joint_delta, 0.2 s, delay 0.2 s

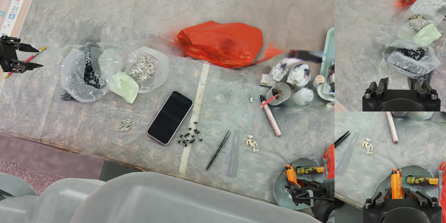R joints 20 -14 -109 125 64 -25 10, 213 -350 49, 28 15 -95, 43 -90 -1, 24. L joints 99 -16 -48 -93 -24 12 53, 355 438 126, 31 -43 -85, -84 -55 -2, 45. Camera 112 -6 1099, 19 5 -98, 26 -97 0

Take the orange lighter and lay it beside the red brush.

R531620488575564498600476 L282585739416506504505501
